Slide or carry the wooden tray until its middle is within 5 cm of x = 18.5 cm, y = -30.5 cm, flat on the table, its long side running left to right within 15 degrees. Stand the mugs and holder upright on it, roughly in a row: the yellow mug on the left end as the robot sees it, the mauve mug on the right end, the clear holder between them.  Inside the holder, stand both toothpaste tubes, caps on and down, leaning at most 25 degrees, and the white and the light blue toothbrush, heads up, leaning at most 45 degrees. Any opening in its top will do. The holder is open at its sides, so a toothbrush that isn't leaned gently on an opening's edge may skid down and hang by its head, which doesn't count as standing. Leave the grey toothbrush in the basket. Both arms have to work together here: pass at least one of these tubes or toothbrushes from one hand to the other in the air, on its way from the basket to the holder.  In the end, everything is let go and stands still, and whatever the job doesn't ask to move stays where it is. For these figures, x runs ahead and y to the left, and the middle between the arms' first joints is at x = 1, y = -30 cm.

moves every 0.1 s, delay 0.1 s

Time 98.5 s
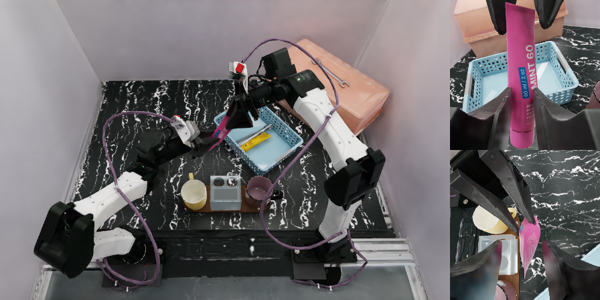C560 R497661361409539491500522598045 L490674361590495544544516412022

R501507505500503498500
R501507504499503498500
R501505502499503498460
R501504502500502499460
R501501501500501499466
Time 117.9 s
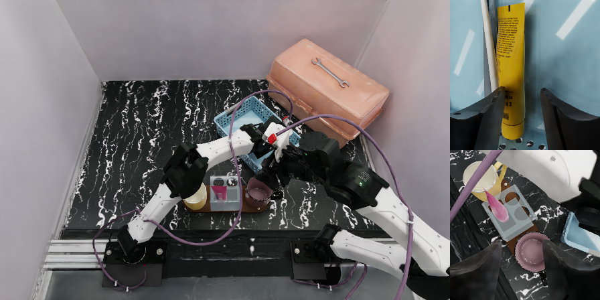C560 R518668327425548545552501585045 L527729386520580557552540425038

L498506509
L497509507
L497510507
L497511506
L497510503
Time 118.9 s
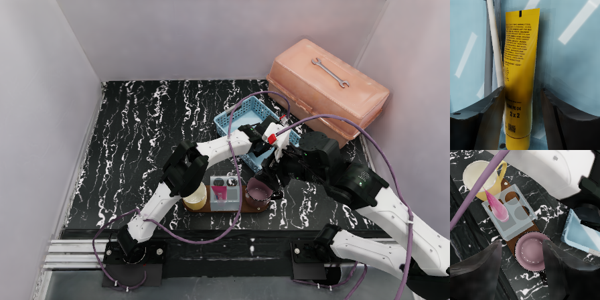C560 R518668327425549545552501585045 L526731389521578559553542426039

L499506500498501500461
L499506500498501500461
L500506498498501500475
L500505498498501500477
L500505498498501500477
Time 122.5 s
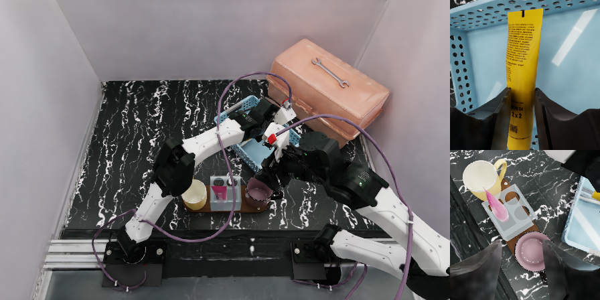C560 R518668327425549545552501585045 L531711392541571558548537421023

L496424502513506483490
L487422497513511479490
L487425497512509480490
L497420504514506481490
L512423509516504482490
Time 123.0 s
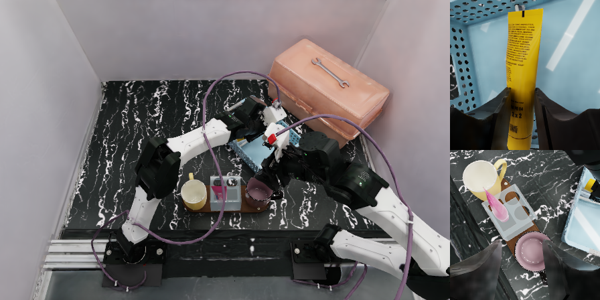C560 R518668327425549545552501585045 L524706390550568554546532417023

R500499504502497500500 L501436498513509482490
R499497508504493501500 L486442488510514480490
R497496514508487501500 L474438479509518477490
R495495511507487501500 L482427492512514477490
R492494504507488502500 L499424501515510479490
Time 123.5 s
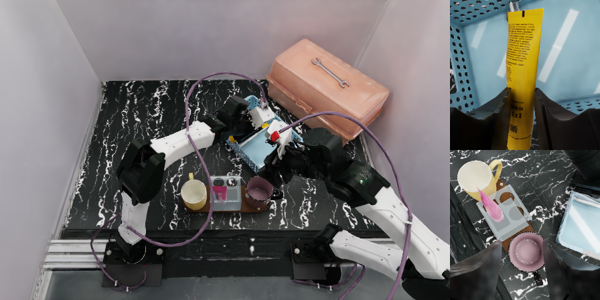C560 R520668330424547545550498586045 L516705386562563547541525412023

R490494505508484502500 L502428495515513479490
R492492505508486503500 L504443490512512483490
R492491511510483503500 L490445479510515483490
R491489513512480504500 L483435479511516480490
R490489511511480503500 L486434481512515481490
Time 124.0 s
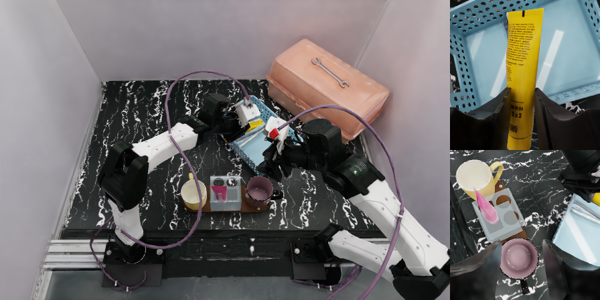C560 R519669334419546538540494592045 L511700383575553539534520408023

R490486511513479504500 L486431476512517480490
R489483510514477505500 L489432472512519480490
R491480509515479506500 L489441470510518482490
R490479511515478506500 L485442467509519482490
R490481510515477505500 L485441464510519482490
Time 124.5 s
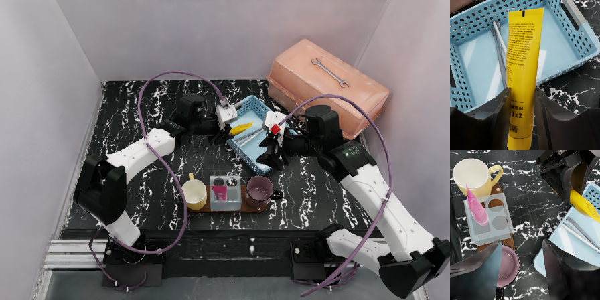C560 R519669340413542526523487596045 L502691375587541527523514404023

R491482510514478505500 L485444463510519483490
R492485510514477504500 L483444461510520483490
R493487509513475504500 L482445459509521483490
R494489504510479504500 L487453466508517486490
R494490505510477504500 L490460469507515489490
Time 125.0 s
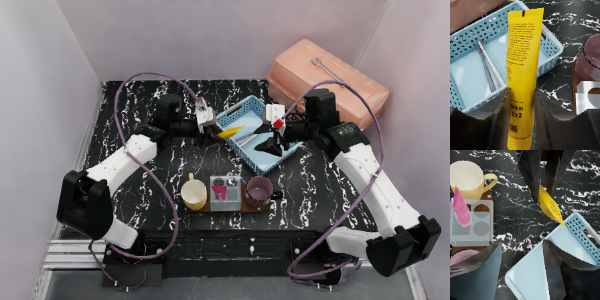C560 R517665349408537513502472596045 L494682366596526512509512401023

R495491503511476504500 L494466472507513491490
R494487508512473504500 L496472477506510493490
R495490509512472504500 L496475482506507495490
R497494499507478504500 L499476486506505496490
R494495491505480504500 L499477489506504497490
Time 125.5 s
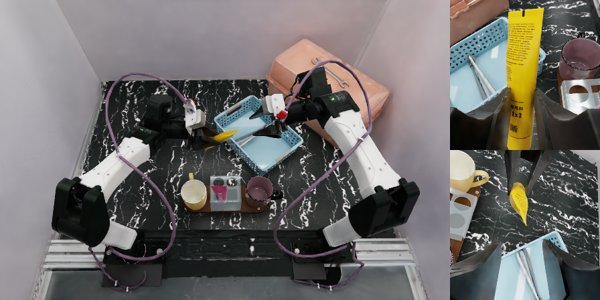C560 R515663358407536496479457588045 L492678361598519503500512401023

R493493485504482505500 L499477490506503497490
R490487488504483506500 L499477491506503497490
R489490487501487505500 L499477493506502497490
R490494482497491504500 L500482496505502497490
R489493479496494504500 L501489499503501499490
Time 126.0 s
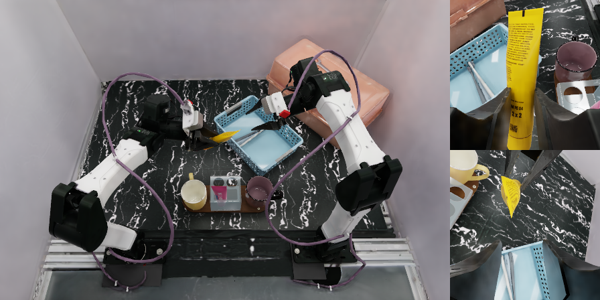C560 R514663360409537484466449579045 L492675358599517500498515401023

R488490479496495505500 L501494502
R488490481496496505500 L501496504
R490490482496497505500 L501498503
R493490483495498504500 L501501503
R495490485495498504500 L501503502
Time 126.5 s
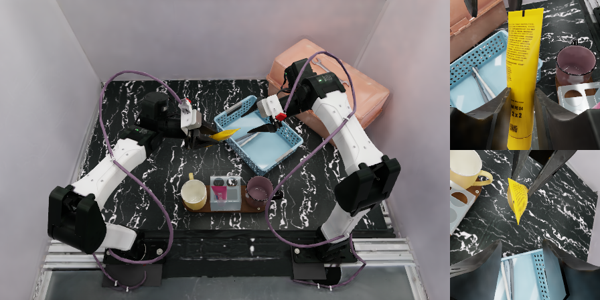C560 R511663358409537482463449578045 L492672358599515500497518402023

R497491486495498504500 L501503502
R497492486495498504500 L501503502
R497492486496498504500 L501503502
R497493486496498504500 L501502502
R498494489497498503500 L500501501
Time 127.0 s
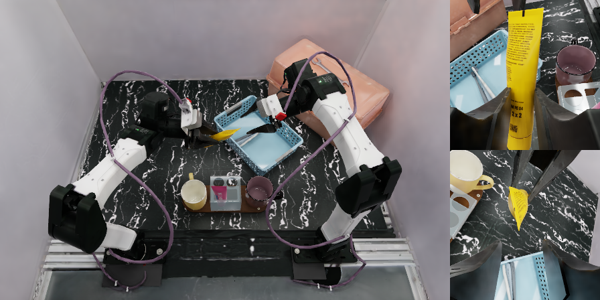C560 R510662357409535481464450579045 L492672358599516500497517402023

R499496494
hold
R500502500
R501502501
R501503501
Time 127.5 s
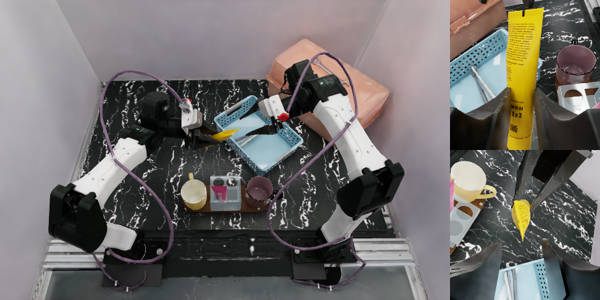C560 R510660354408532479464450579045 L492672358599516500497517402023

R500502501
R500502502
R500502503
R500502503
R500501503
R500501503
R500501502
hold
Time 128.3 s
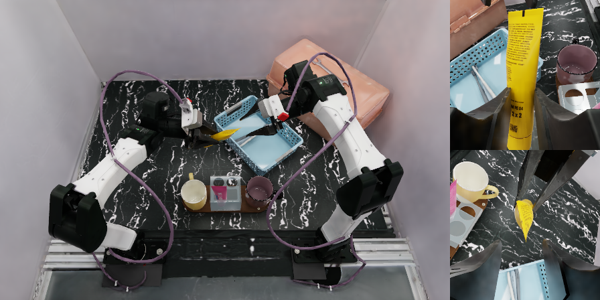C560 R510661354408533478464452580045 L492672358599516500497517402023

hold
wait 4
R493503499
R487507498501499501500
R487508498
R486509496
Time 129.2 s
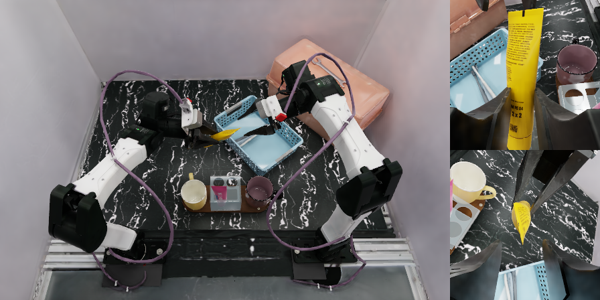C560 R508662354408532477463450579045 L492672358599516500497517402023

R488505496
R489505495
R491503496
R493503497
R493505498
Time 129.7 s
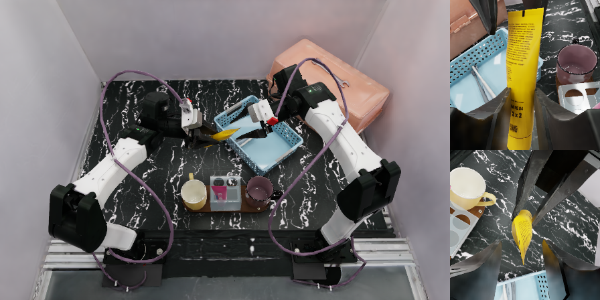C560 R503663353408531476463450578045 L492672358599516500497517402023

R492506497
R492506496
R495504497
R498503498
R501502499
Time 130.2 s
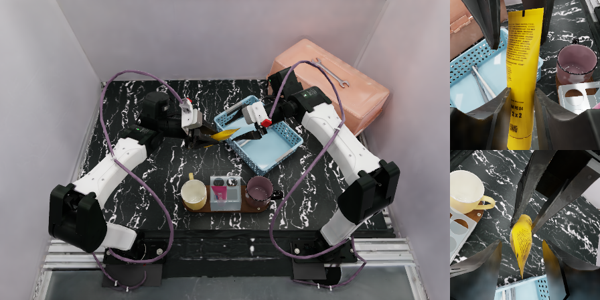C560 R500664353408531476463450578045 L492672358599516500497517402023

R501503498
R502503498
R502503497
R501502497500502499460
R500501498500501500460
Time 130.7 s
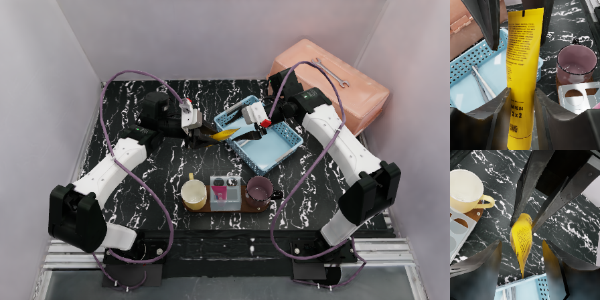C560 R500665353408532477463450579039 L492672358599516500497517402023

R500501500500501500466
R499499502501500500485
R499500502500500500485
R499500502501500500485
R499500502
R499500502
R499500502
R499500502
R499499502
R499500502
R500500502
R500499502
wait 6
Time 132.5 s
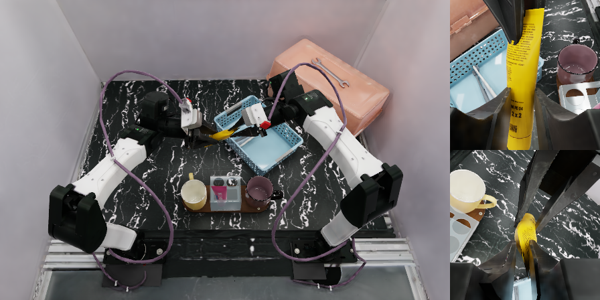C560 R500665352408532478464451579014 L492672358599516501498518402023

hold
hold
hold
L500501500500500500518
L500501500500500500518
L500501500500500500517
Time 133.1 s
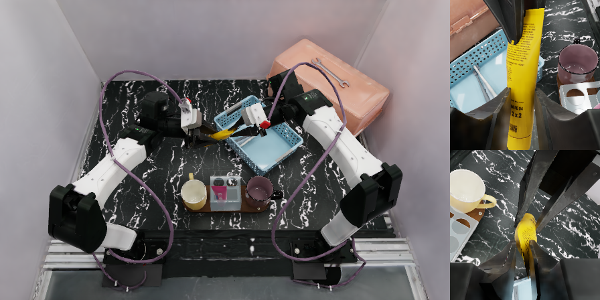C560 R500665352408533478464451579014 L492672359599516501498518402031

R500500498
R500499497
R500499497
R500499497
R500500497
R499500497
R500500497 L488499500
R500500498 L476497500
R503500495496502499490 L465500503497497502496
R505501492494505497490 L460501505495494504500
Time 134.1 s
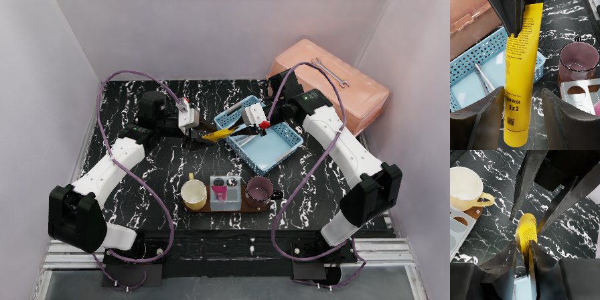C560 R500665353408533479464450579014 L488673360599516502499518402040

R510502487489509494490 L478506509494490507500
R514502483486513491490 L496511513492487509500
R518501481485516488490 L508518518491484511500
R519503481484517487490 L512522524489480512500
R519508480482518485490 L512525532489477513500
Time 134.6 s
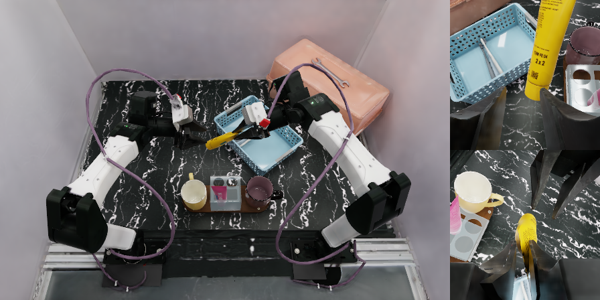C560 R503664349408536484470460587014 L483677363596525513510511401037

R520513479480519484490 L511527537488474514500
R520515478479519483490 L511525539489473514500
R521515478479520483490 L511521540491473514500
R522515478479520483490 L510519540492473513500
R522516478479520483490 L509519540492473513500
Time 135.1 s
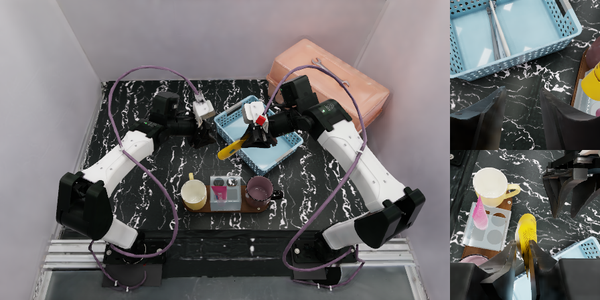C560 R508664343411546493483480596014 L488688371585544529532500405037

R516524482482517485490 L507519537492474512500
R510531486486514487490 L505517532493476511500
R505534489489511490490 L503515526493479510500
R504526495493508492490 L500509519495484508500
R501517501498506495490 L500507517496486507500
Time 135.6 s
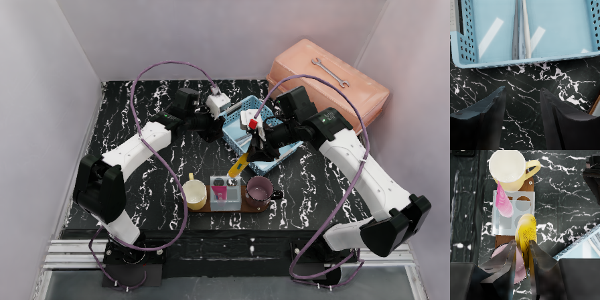C560 R511671336418557495495501600014 L492695381570558542553498415037

R500510503501505498490 L501506515497488506500
R499511503501504498490 L502506514497489505500
R499510501501503498490 L503506513497490505500
R499508502502503498490 L502506512497491505500
R499506501502502499490 L501502510498492504500
